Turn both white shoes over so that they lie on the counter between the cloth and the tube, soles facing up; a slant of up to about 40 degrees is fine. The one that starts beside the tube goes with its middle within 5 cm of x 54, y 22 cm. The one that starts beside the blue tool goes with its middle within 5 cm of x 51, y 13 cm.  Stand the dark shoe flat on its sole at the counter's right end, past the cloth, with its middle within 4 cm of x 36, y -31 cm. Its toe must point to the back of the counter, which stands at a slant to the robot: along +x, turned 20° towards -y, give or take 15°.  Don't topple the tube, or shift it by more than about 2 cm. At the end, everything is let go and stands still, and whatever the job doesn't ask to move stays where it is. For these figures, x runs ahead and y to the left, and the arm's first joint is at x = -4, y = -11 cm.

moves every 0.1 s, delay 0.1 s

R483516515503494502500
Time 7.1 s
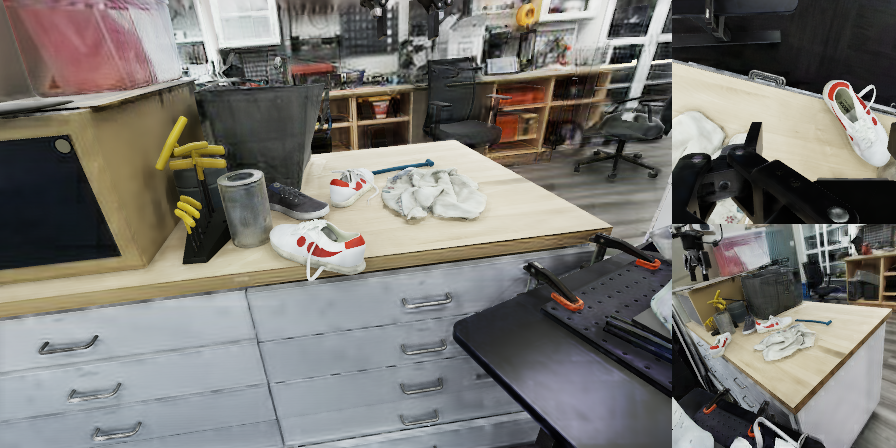C528 R531497401501597475407492464087e619423339

R466533529506488504500
R452548542509482504500
R444557548509479504500
R440558552509478504500
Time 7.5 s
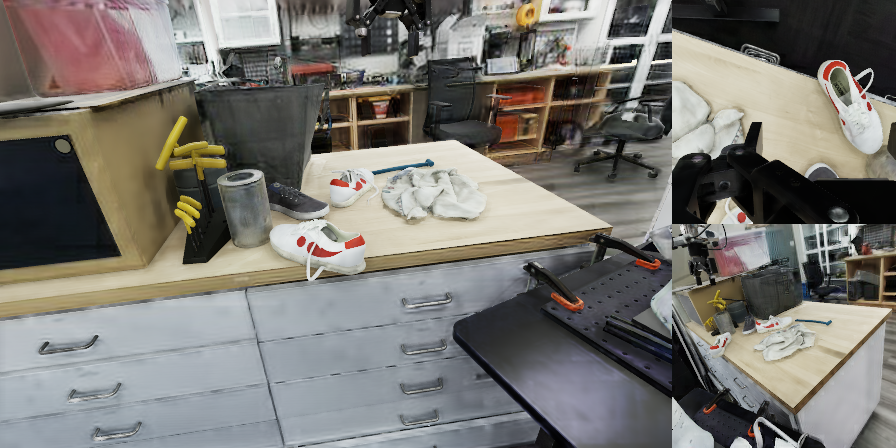C528 R522506408499598482411490455087e615424344

R438555554509477505500
R438553555510477505500
R438552555510477505500
R437551554510477505500
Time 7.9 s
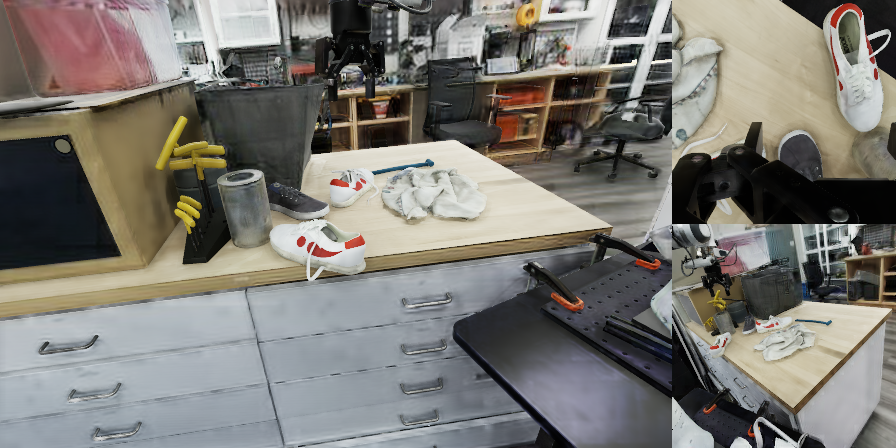C528 R505523422496600491423492436087e603430358

R436552554510477506500
R435552555510477506500
R435553556510478506500
R435553556510478506500
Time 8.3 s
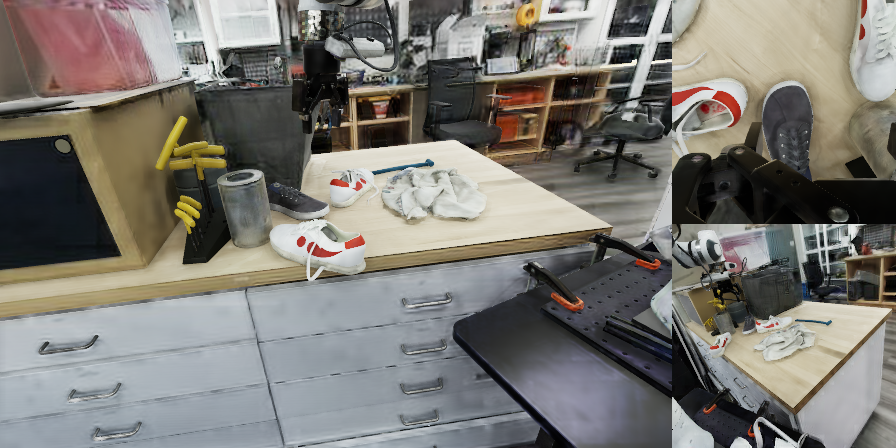C528 R488539435491600500439495421087e591441371

R434554557510478506500
R451538543508484504500
R468522529505490502500
R482507517503494501500
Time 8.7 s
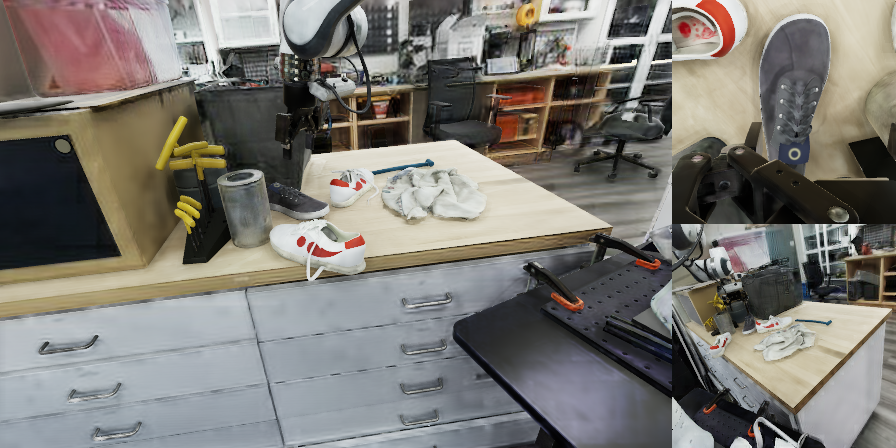C528 R473554447485599505455498411087e580455382

R490496511503496500500
R495493508503497499500
R497495506502498499500
R500499504
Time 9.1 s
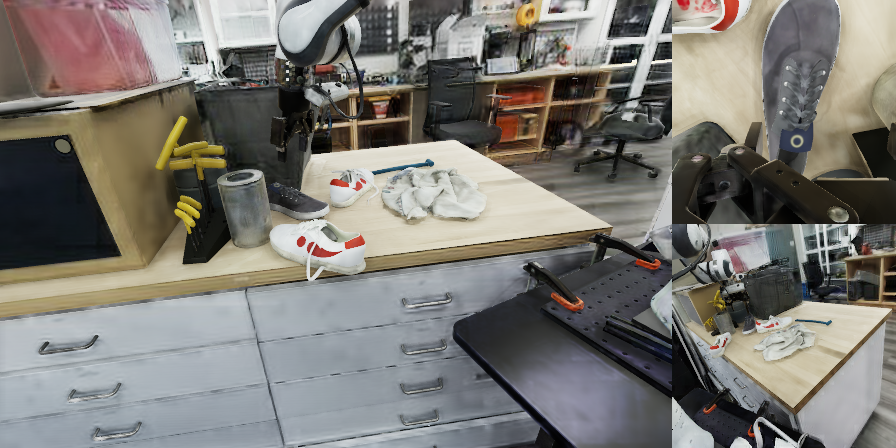C528 R469555450483598507457499409087e578459383

R501502502
R502503501
R501502500
hold
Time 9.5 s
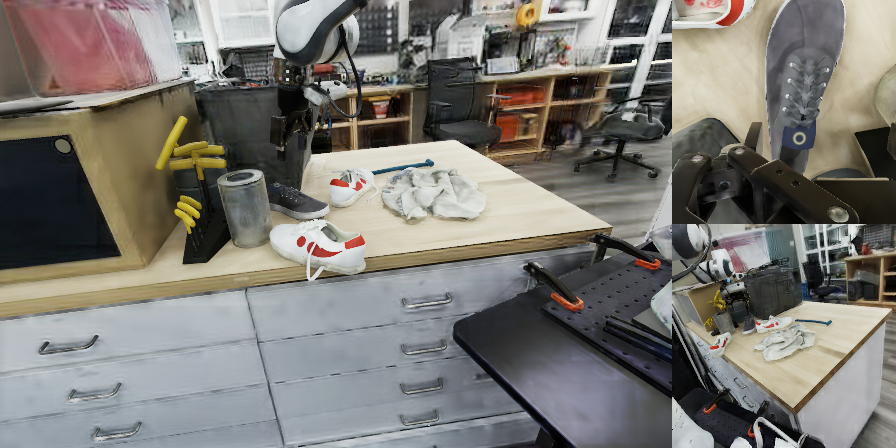C528 R469555451484598507458500409087e577460383

hold
hold
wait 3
R501507507504504507500
R500514514508509515500
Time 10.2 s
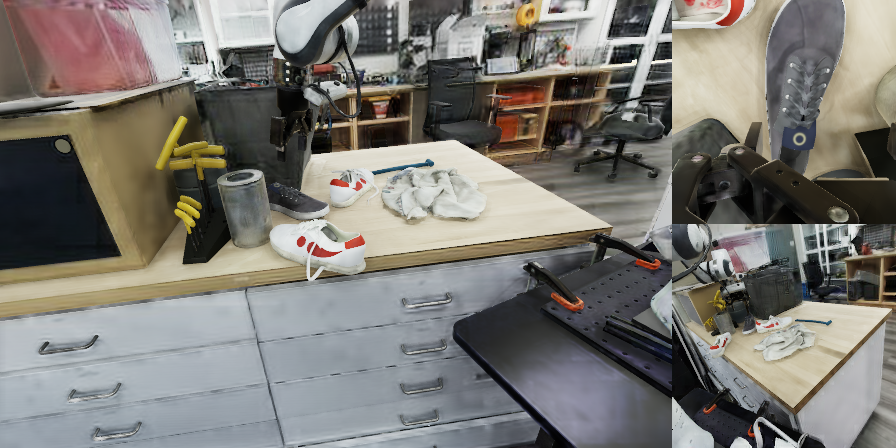C528 R468555451484598508458500409087e577460383

R496528516508509515500
R497540512505509512500
R492545509502506507500
R485548509501505505500
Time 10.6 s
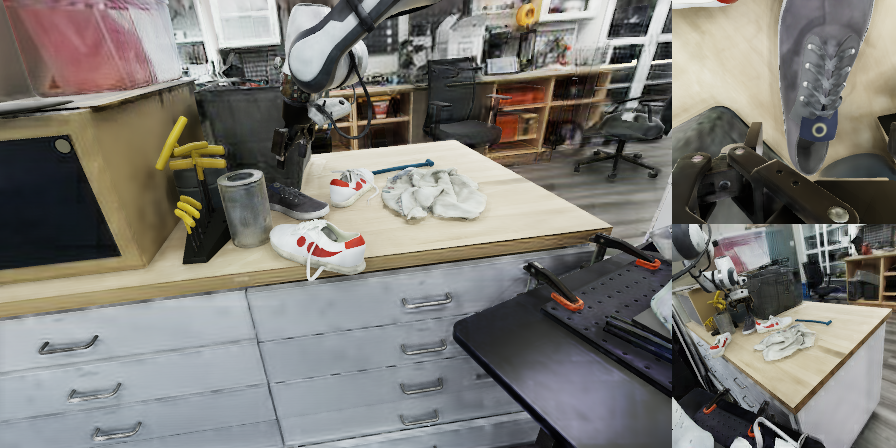C528 R466563456473595515454501411087e577462385

R482548510501504503500
R478547512501503503500
R477545513501503503500
R477544514501503503500
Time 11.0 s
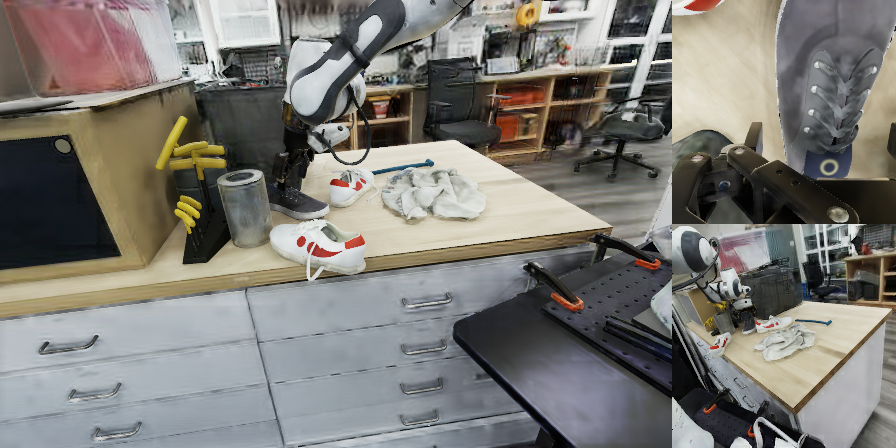C528 R464577458473595515453501412087e573471387

R480535514501503503500
R482527513501503503500
R487515511502503503500
R491505508502503503500
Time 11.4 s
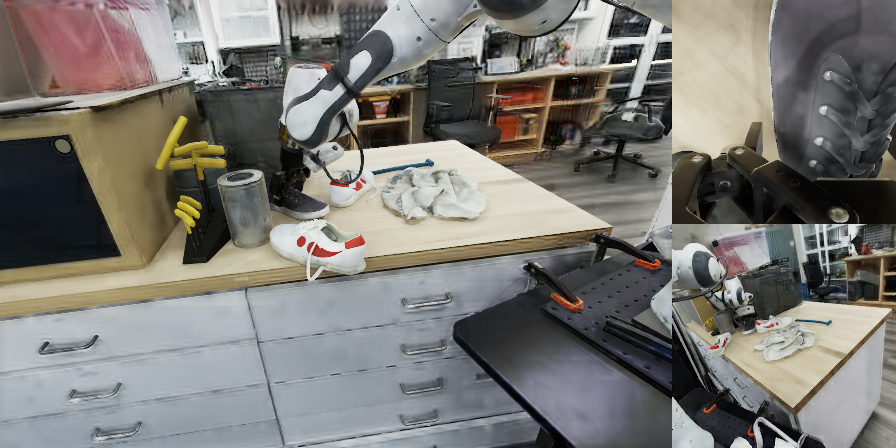C528 R460588459472595515453500412087e569482389

R494500506501503503460
R495498505501503503460
R496498504501503502460
R497500503500503502460
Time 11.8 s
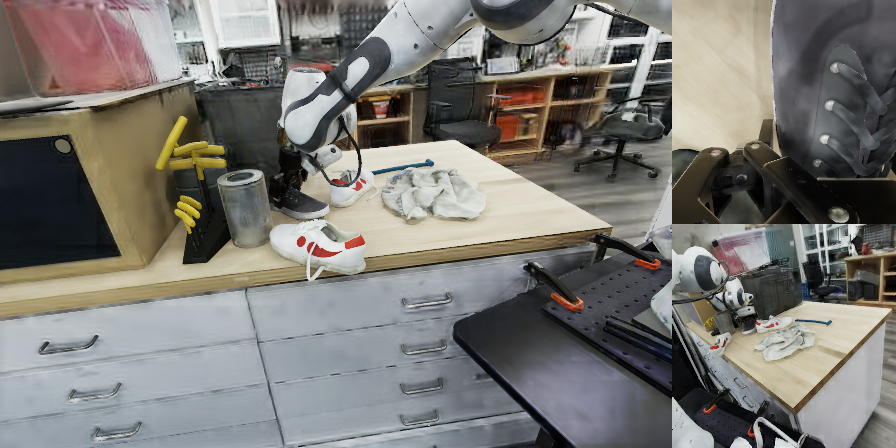C528 R458589460472595516453501412072e568484389

R498500503500503502460
R498500503500503502460
R498500503500502502460
R498500502
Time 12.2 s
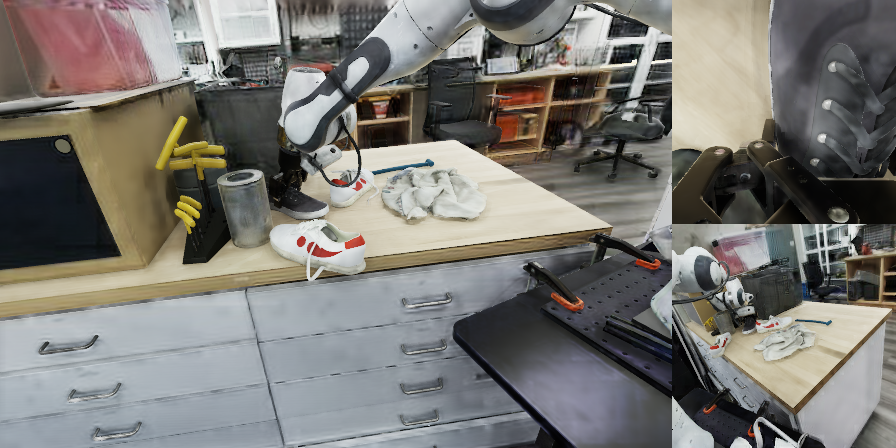C528 R458588461472594516451500413070e568484389

R498500501
R498500501
hold
R499488500
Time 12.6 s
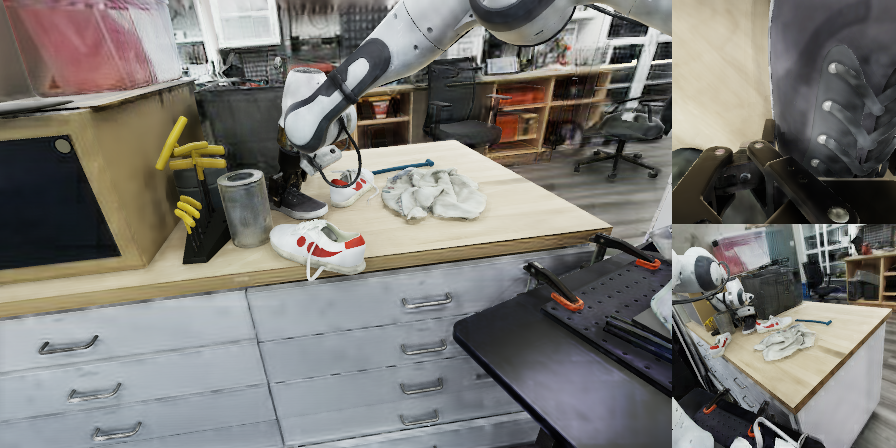C528 R458588461471594517450500413070e568485389

R500476500
R504455497
R509437493
R516422488
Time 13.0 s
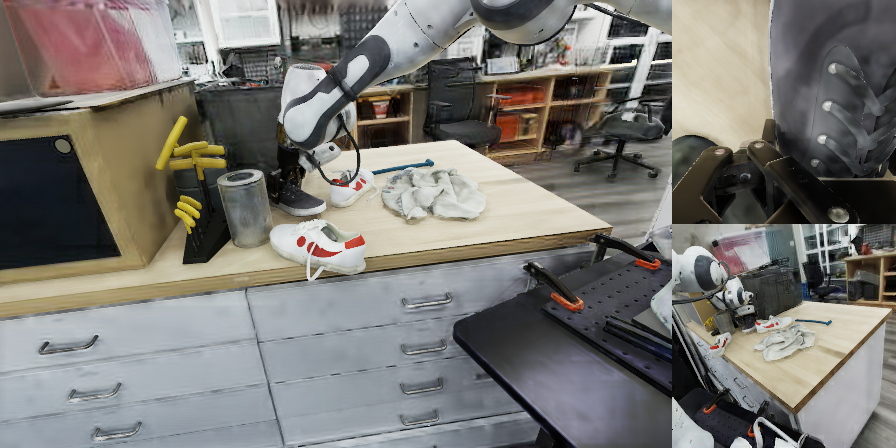C528 R456584463469593518450500413070e569483389

R525416482498499497490
R527437479497499496490
R526461479497500495490
R523483479496500495490
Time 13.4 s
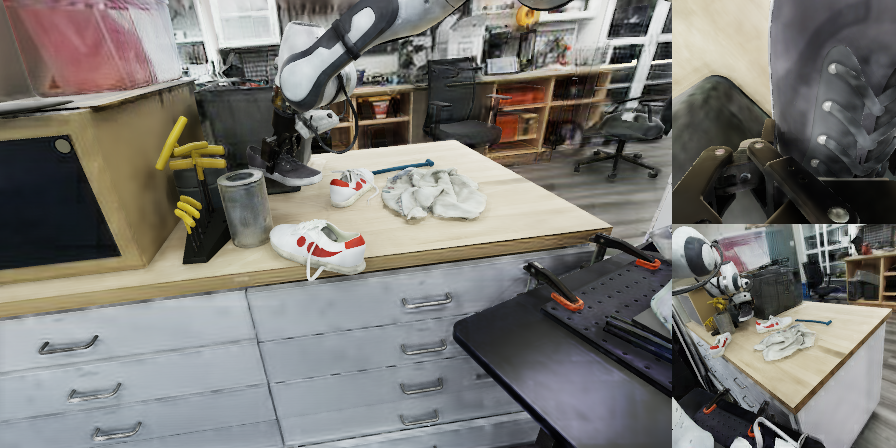C528 R456564464467592520450501413070e572472387

R519495481496500496490
R517498484497500496490
R515495486497500497490
R513492488498499497490
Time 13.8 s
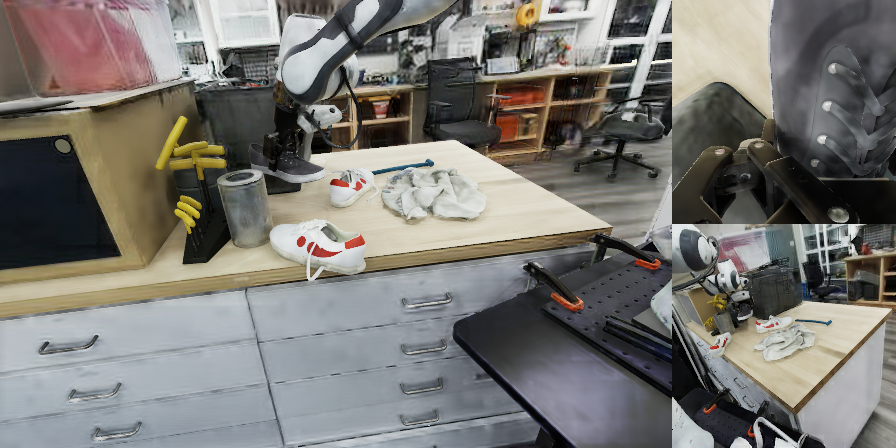C528 R459563461469593519450501413070e574468386

R511493489498499498490
R507496491
R504500494
R501503497
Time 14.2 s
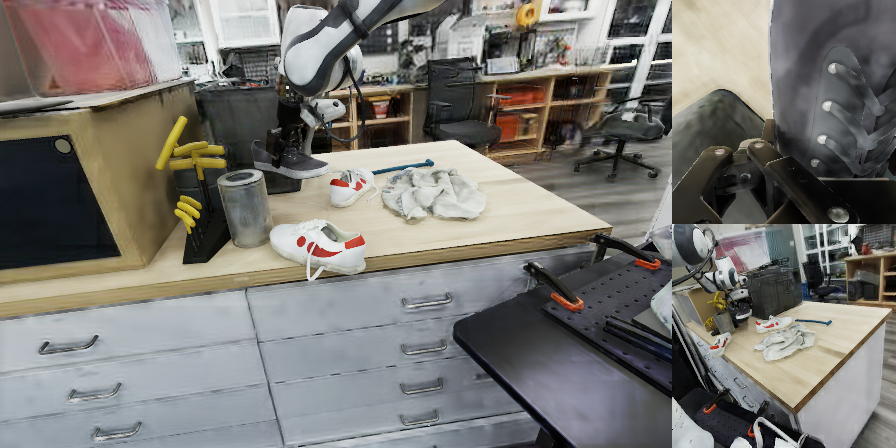C528 R462560459471594518450501413070e575464385

R499504500
R497503502
R496501503
R496500503
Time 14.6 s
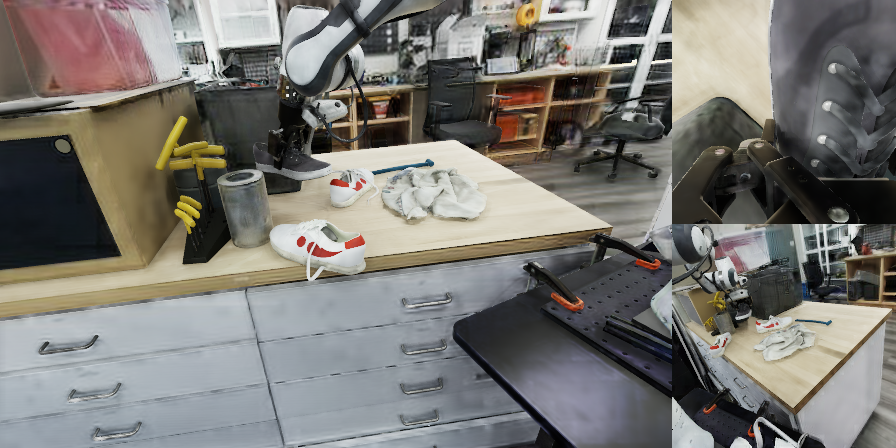C528 R463561458471594517450500413070e576463385

R495501503
R496501503
R496501503
R496501503
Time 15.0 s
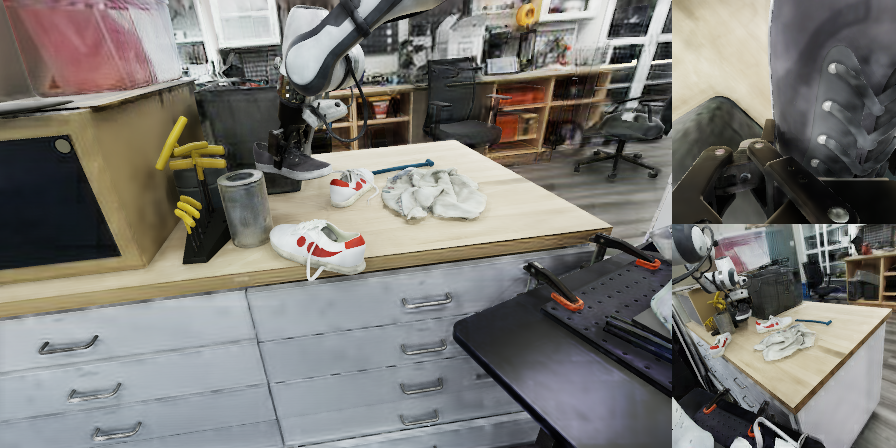C528 R463561458471594517451500413070e576463385

R496501503
R522496502500488501490
R549492501500476501490
R576488501500467500490
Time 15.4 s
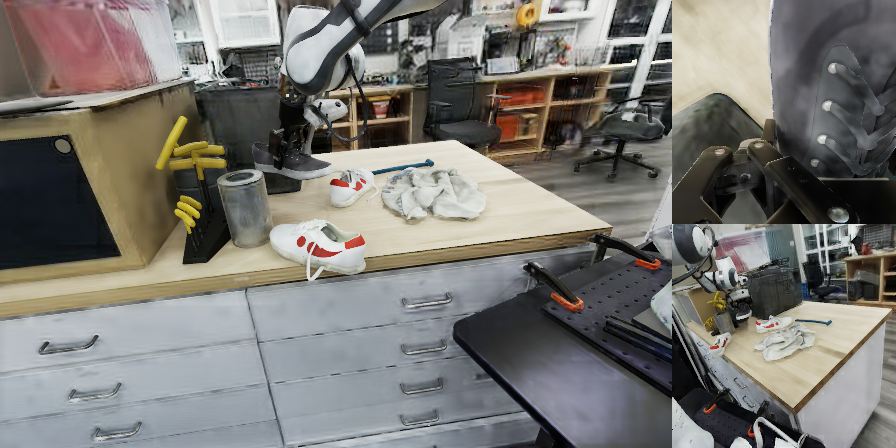C528 R464561458469594515456500410070e578463386

R596484498501463499490
R604481490501461499490
R604483480501460498490
R603488472501461497490
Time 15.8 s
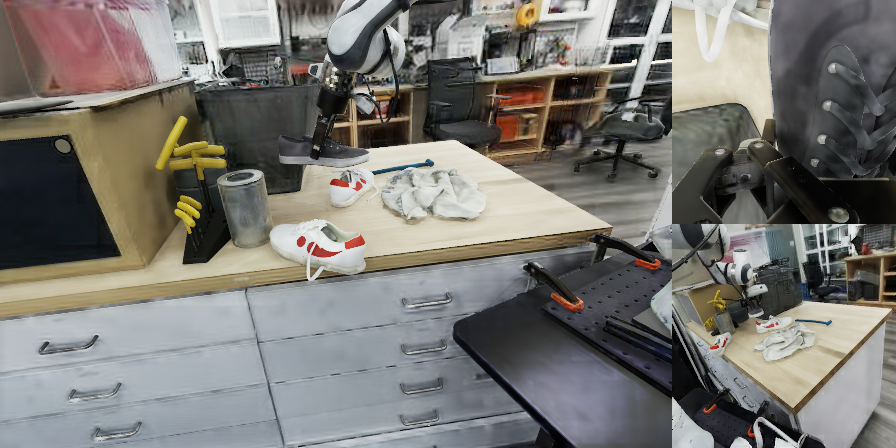C528 R486557464463593503491499400070e596455393

R602492468501461496490
R601496467501463496490
R600499467501464496490
R600502467501465496490
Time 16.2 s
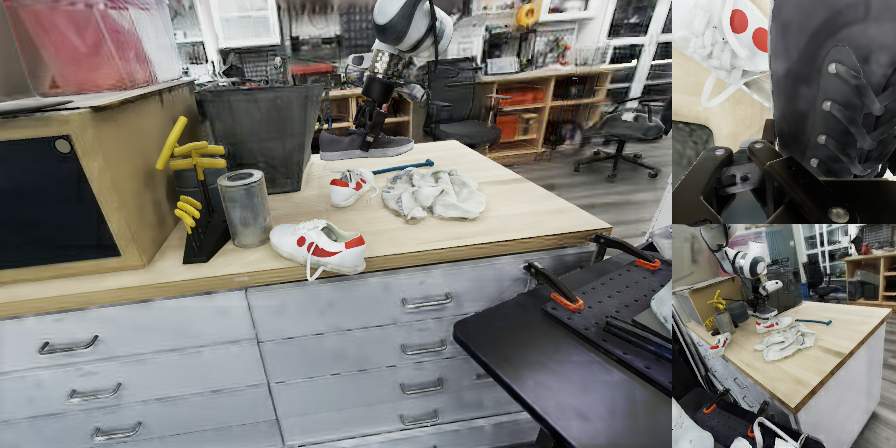C528 R514554462464593489531500405070e614446391

R599503466501466496490
R598505466501467496490
R597506466501468496490
R596507465501469496490
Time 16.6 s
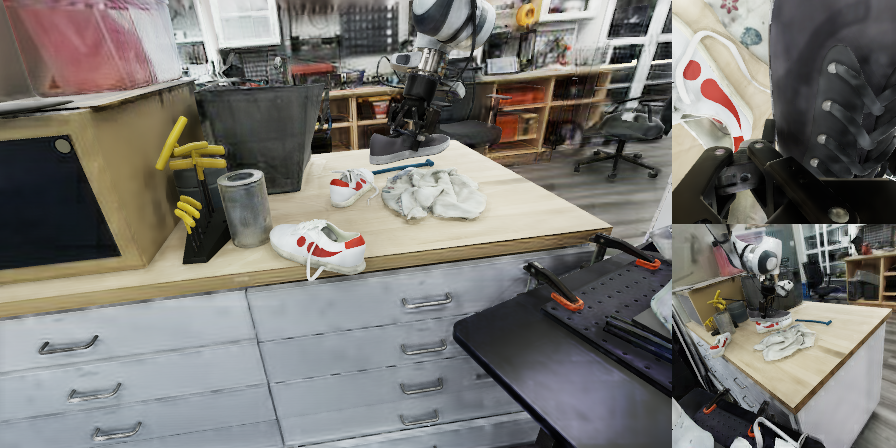C528 R541556457470593478562501422070e625441387

R596507465501469497490
R596507466501469496490
R596507466502469496490
R597507467502469495490
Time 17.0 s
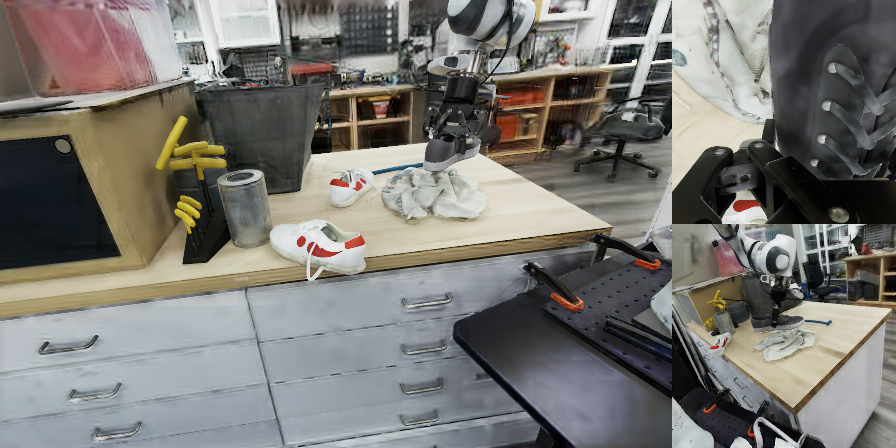C528 R567559452477593470584503445070e632436381

R598507467502468494490
R596510469502469494490
R593513470501469494490
R584520473501471494490
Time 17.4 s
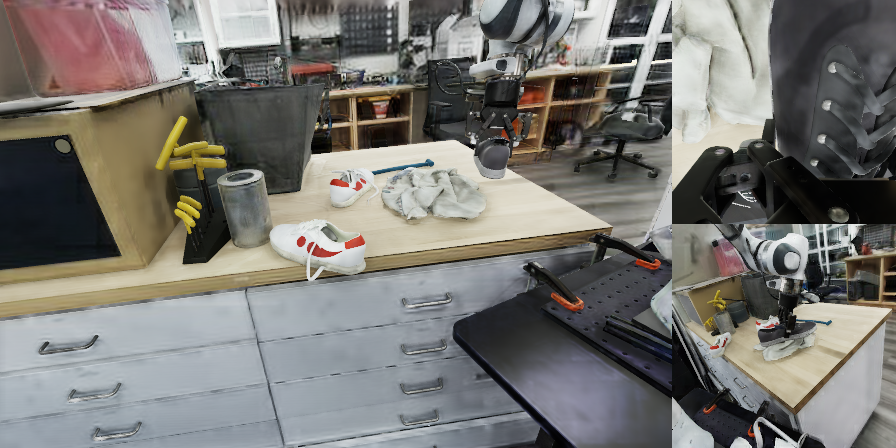C528 R593563447486593467596505474070e636433375

R576526475500473494490
R562534480500476495490e540511503
R550542486501478497490e551520511
R537547491501481500490
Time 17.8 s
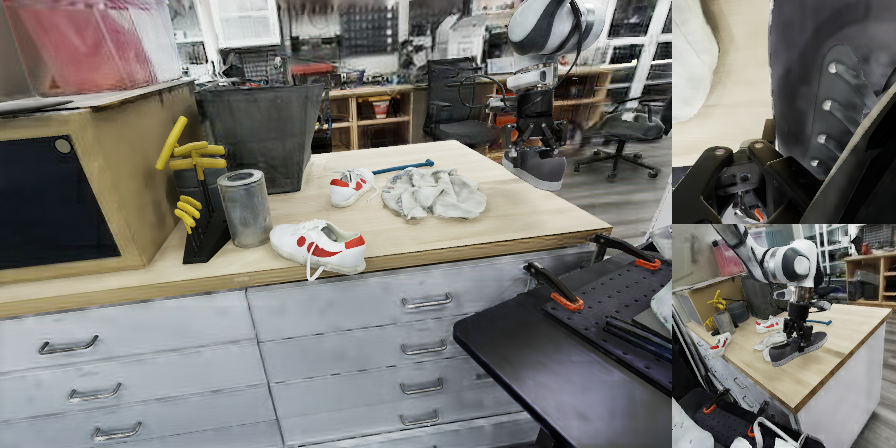C528 R616570442500594465600500500070e642434374

R528550494500483502490
R515540495500488502490e540528517
R507531497500492501490
R502522499501495500490
